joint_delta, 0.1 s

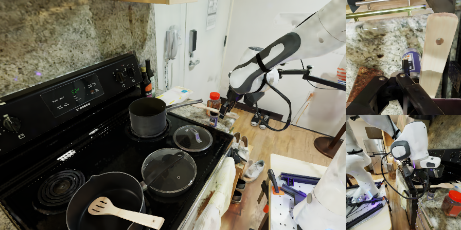R joints -22 -4 -17 -146 10 155 -28, 396 -315 117, 22 -7 -97, 32 95 0, 52. Camera 329 504 652, 32 -76 -57, -92 -39 0

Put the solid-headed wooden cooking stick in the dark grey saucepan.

R500500500500500500500495
